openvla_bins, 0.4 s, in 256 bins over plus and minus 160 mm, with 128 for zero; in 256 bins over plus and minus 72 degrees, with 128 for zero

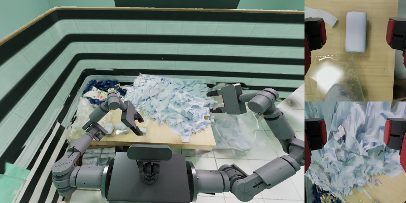R 458 6 1037, -14 9 99, 19 98 -6, 106. L -99 227 1169, 34 60 73, -5 78 -62, 106. Camera 1471, 1 -63 -78

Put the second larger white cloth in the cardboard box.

128 128 128 128 128 128 255 129 139 143 128 128 128 255
